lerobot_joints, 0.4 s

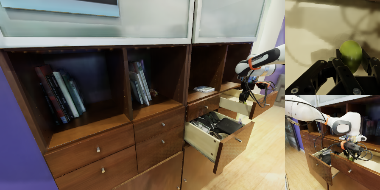R joints -20 17 -11 -99 4 117 -46, 555 -317 -87, 0 2 -100, -26 97 2, 37. Camera 55 626 309, 89 -29 -34, -33 -94 -6
{"j1.pos": -20.4, "j2.pos": 17.3, "j3.pos": -10.7, "j4.pos": -99.3, "j5.pos": 4.0, "j6.pos": 116.7, "j7.pos": -46.1, "grip.pos": 42}

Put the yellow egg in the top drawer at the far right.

{"j1.pos": -20.1, "j2.pos": 17.0, "j3.pos": -10.5, "j4.pos": -102.4, "j5.pos": 4.8, "j6.pos": 121.1, "j7.pos": -45.0, "grip.pos": 1}
